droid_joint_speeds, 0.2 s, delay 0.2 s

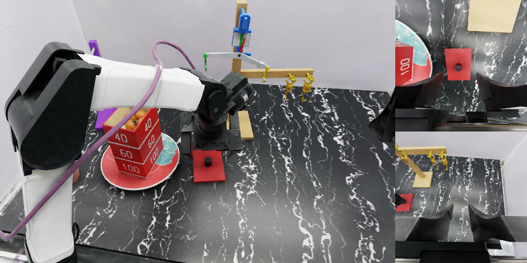R joints -4 55 41 -8 -12 -3, 334 -295 211, 92 13 -37, 14 -99 0, 42. L joints -41 110 83 -43 -24 -48, 338 62 66, 49 10 -87, 20 -98 0, 89. Camera -106 12 552, 72 13 -68, 16 -99 -2

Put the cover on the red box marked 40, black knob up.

[0.00, 0.00, 0.00, 0.00, 0.00, 0.00, 0.53, 0.00, 0.00, 0.00, 0.01, 0.01, 0.00, 0.00]
